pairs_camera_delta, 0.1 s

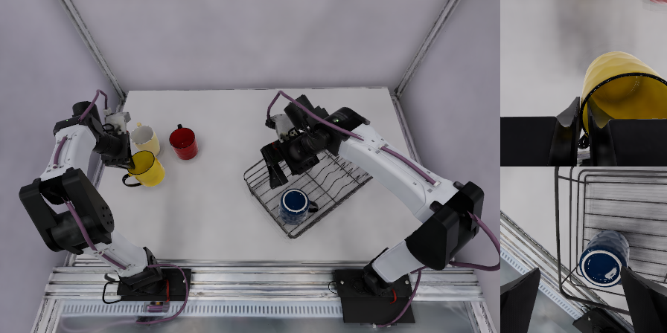R 90 26 742, -45 32 83, 74 -39 55, 86. L -369 -5 862, 14 16 98, 99 -7 -13, 6. Camera 858, -3 -50 -86

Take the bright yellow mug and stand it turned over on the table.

R: position x=+13 y=+21 z=+18 rotation rx=+0.5 ry=+6.6 rz=-11.7 | L: position x=-31 y=+10 z=+19 rotation rx=-1.8 ry=-5.5 rz=+2.4 grip=-6
